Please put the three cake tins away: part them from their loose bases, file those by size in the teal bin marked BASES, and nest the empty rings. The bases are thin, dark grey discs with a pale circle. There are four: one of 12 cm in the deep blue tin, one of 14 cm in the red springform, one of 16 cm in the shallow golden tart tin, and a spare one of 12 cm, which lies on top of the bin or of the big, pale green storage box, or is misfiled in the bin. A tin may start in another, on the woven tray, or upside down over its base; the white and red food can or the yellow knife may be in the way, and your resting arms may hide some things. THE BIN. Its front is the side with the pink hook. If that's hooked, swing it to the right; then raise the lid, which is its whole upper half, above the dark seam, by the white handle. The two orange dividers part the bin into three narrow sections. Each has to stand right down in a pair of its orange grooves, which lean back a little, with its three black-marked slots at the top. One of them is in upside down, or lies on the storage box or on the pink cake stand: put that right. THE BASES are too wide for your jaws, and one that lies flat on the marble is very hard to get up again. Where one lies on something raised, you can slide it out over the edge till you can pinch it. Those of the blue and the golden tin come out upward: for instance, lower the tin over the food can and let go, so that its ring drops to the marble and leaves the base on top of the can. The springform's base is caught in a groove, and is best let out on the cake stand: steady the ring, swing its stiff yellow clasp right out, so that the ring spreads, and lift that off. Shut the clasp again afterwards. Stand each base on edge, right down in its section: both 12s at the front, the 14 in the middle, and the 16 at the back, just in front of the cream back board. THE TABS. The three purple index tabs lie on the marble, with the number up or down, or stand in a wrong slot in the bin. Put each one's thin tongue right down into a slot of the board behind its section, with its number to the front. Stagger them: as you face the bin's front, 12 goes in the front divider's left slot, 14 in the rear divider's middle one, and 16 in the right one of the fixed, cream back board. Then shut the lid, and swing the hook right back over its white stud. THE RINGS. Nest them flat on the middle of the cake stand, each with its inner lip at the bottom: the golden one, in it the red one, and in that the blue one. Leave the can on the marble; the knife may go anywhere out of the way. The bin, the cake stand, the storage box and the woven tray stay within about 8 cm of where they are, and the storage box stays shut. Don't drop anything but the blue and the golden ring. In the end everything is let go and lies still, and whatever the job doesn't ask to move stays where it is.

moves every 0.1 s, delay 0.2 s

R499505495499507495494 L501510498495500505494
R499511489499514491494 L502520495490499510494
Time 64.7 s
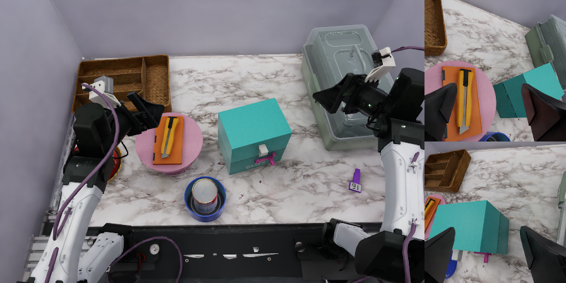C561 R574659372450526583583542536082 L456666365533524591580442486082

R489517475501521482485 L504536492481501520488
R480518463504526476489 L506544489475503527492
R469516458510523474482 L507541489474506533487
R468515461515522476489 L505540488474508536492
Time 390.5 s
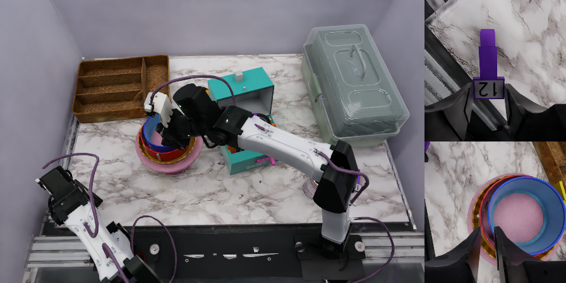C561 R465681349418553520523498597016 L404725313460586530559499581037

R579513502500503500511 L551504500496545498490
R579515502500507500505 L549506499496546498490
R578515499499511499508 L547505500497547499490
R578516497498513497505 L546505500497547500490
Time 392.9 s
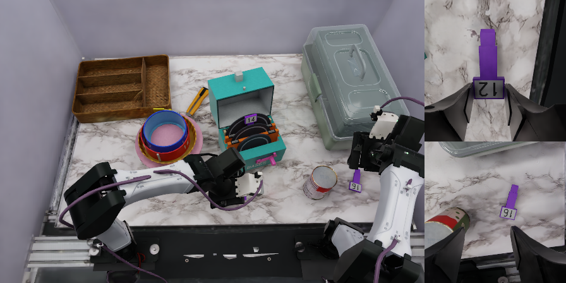C561 R607703340509581558599500485057 L512727323547588500503499400037

R523550486498513498500 L530508496500510495490
R520544496499508498500 L520511495500507495490
R513534505499503499500 L514510495500506495490
R508531507499501500500 L511511494500505495490
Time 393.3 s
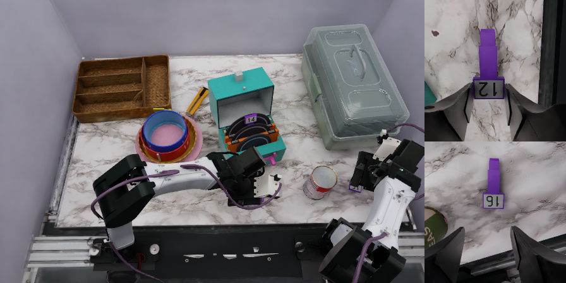C561 R614719332517585550595500467057 L523730324548587496493499400037

R505521505 L506515492499505497490
R503513503 L501519490498504499490
R502508502 L501515490497504500490
R501507500 L502508490498504499490
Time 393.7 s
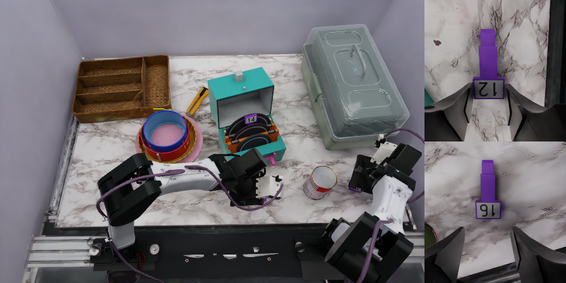C561 R616727333517586549594500466057 L525733325550586497493501400037

R500508498 L504503491498504498490
R499508497 L504501491498504498490
R499508497 L503501491498504498490
R499506498 L503501491498504498490
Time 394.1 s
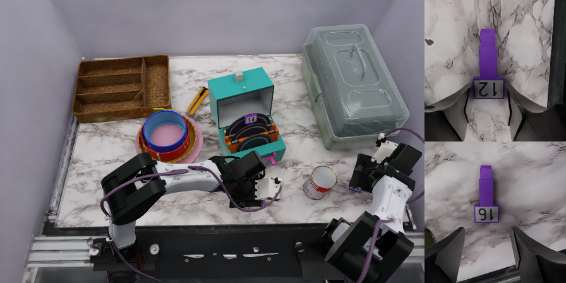C561 R616727334519585550594499466057 L525736324549587496492500400037

R500503499 L502501492498504498490
L501501494499503499490
L501500497
hold
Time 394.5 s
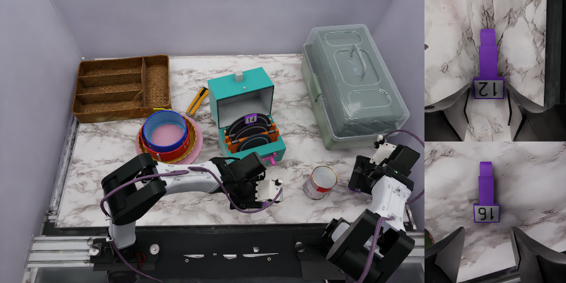C561 R616729333518585549594500466057 L525736323550586494490499401037

hold
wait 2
L499500500500500500517
L500500500500500500517
L500500500500500500517
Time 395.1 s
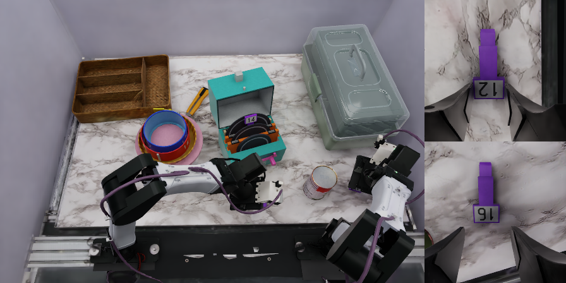C561 R616729333518585549594499466057 L526736322551586493488499401037

hold
hold
hold
R501504505500501500500
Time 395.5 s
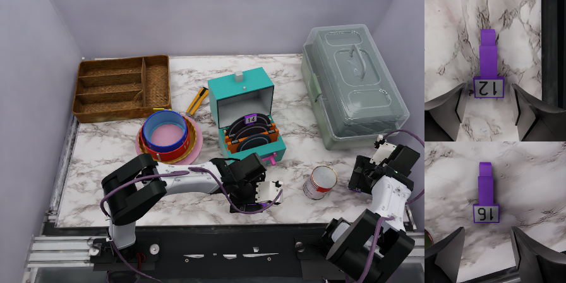C561 R616729333518585549594499466057 L526736322551586493488499401053

R503509510502502499500
R503513512
R502514513501501499500
R503511511501501500500
R503509510
R502506507
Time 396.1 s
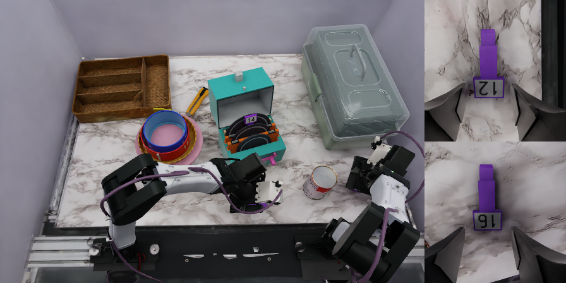C561 R616733335518586548594500465057 L526736322551586493488499401053

R501502505
R501499505
R501499505
R500499504
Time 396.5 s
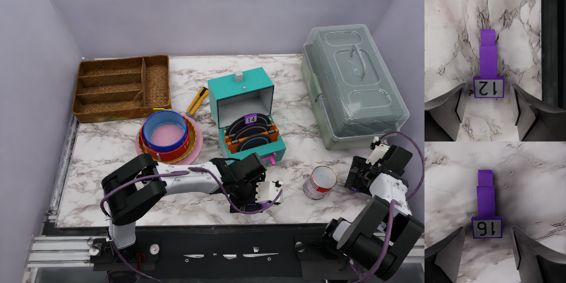C561 R617735336518586548593500464057 L526736322551586493488499401053

R500499504
R499500503
hold
hold
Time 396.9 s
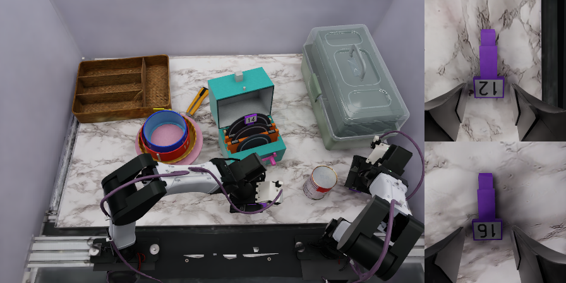C561 R617735336519585549593500464057 L526736322551586493488499401053

hold
hold
hold
R500500500499499500460
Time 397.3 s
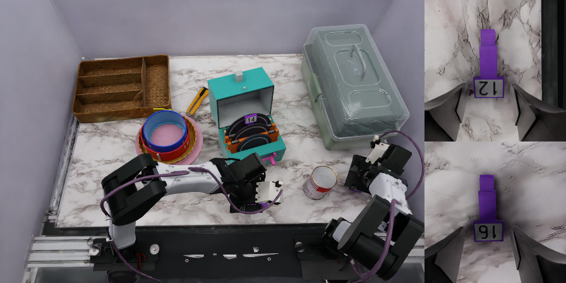C561 R617735337519585549593500464057 L526736322551586493488499401053

R500500500499499500460
R500499500499499500460
R500499500500500500463
R500499500500499500463
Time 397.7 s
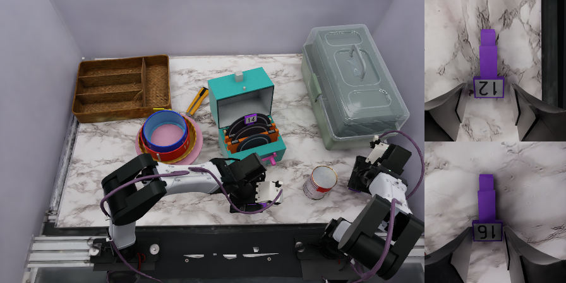C561 R617735337519585548593500464037 L526736322551586493488499401053

R500499500500500500463
R499487497499499501490 L499488500
R497474495498499501490 L499475500
R495462493499499502490 L496466499498500500500
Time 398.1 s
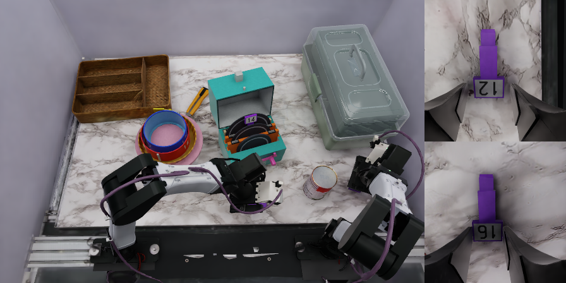C561 R617735337518586548593500464037 L526736322551586493488499401053

R494454493501498501490 L496457498498499498500
R486451494504494503490 L502451496497499490500
R476450495506489506490 L505452492496499485500
R465445502511481508490 L507460485493500483500
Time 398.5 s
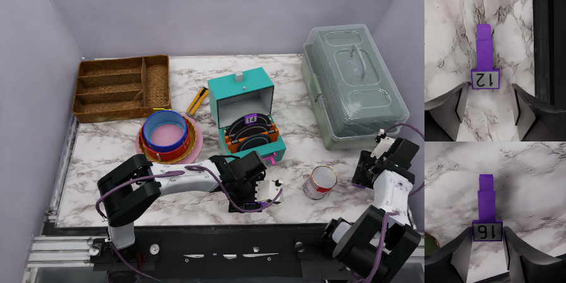C561 R616725337519585549594500465037 L524731321550586491488497401053

R459441508515476509490 L507471479491500483500
R451443510519471509490 L510472486489499481500
R445447510521468509490 L515466495488497477500
R436457507522464509490 L521449512486496468496
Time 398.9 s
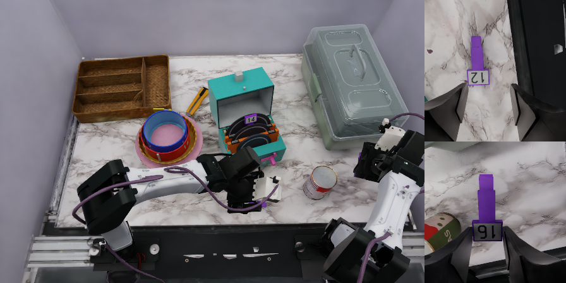C561 R610708339509579561597506478037 L525721316561578486485494401053

R430463505523461508490 L523436524485495459500
R428468502525459508490 L520430531486498455495
R427472499526457507490 L518429531488502454500
R428478495525456508490 L515425532493510455500
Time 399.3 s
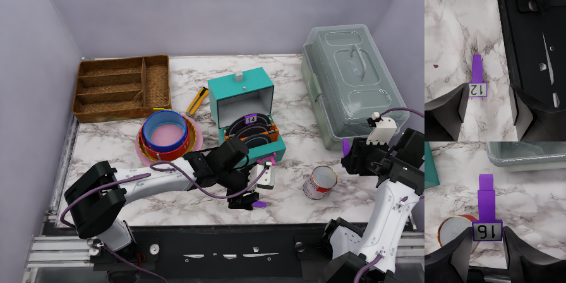C561 R595696342484565574599512510037 L529713319580558481488485402050

R428482494524455508490 L512422534497516456500
R432480495523455508490 L505431538501519463500
R434479496523454508490 L499441541503520471500
R439478496521457508490 L496448539505516479500
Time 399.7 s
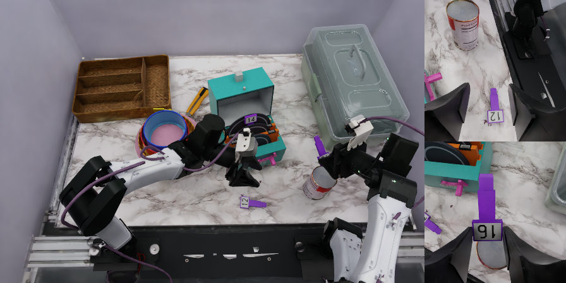C561 R575690340451547573586511550037 L532696331595520475478483404048

R443478496518459508490 L494454535506512485500
R455485495512468507490 L499465523505508491500
R465491494508475506490 L506475517503506494500
R480492496506485504490 L512487507501503498500
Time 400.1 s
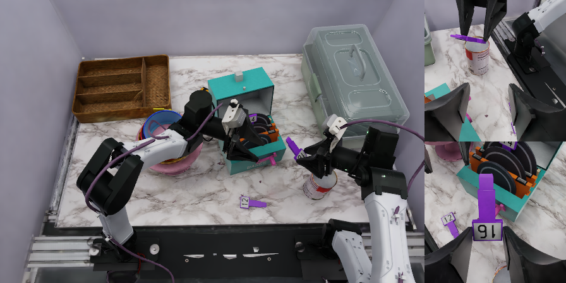C561 R557686339422534553558506581037 L532684344593502463463492407048

R489492497506491503490 L515495503499501500500
R494491497506494503490 L512498501
R495492497505495503490 L510498501
R495492496505495503490 L507498505497498501500
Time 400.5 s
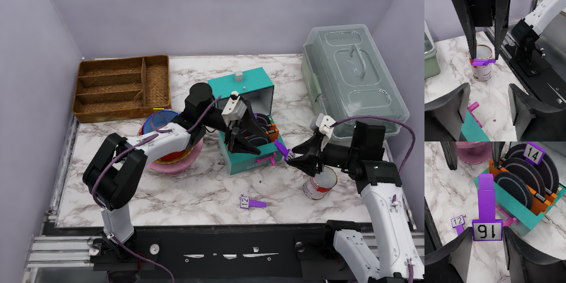C561 R552686339415532542547506588037 L534680345591499458458496409048

R496493496504495503490 L505499508497497501500
R496494496504496502490 L505499508498497501500
R498496497502497501490 L505498508498497501500
R499497499 L504496507
